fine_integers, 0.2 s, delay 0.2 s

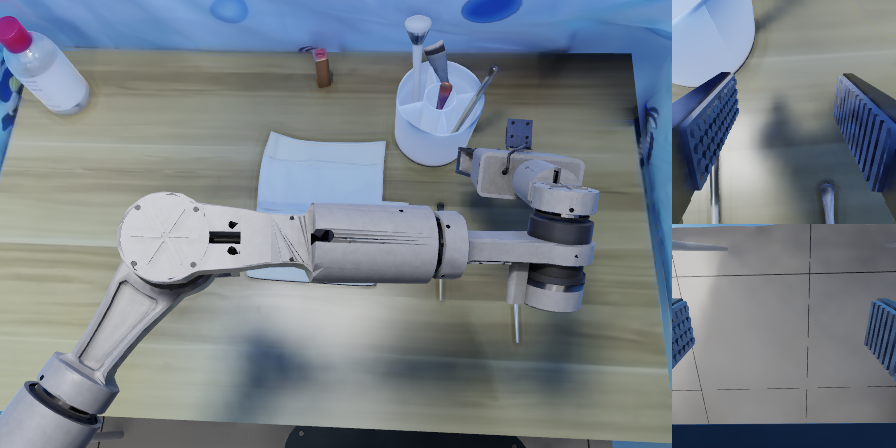R 394 -415 131, -1 2 -100, 100 -3 -1, 81. L 562 -74 107, 52 -7 -85, -8 -100 4, 49. Camera 235 92 768, 33 7 -94, 6 -100 -5
39351,-41484,13091,-22329,-21760,-154,8060,56212,-7411,10740,29684,-960,8296,4918

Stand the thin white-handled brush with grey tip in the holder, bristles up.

39370,-41471,13114,-22323,-21771,-162,8060,47286,-10630,5944,30778,-174,3494,4988
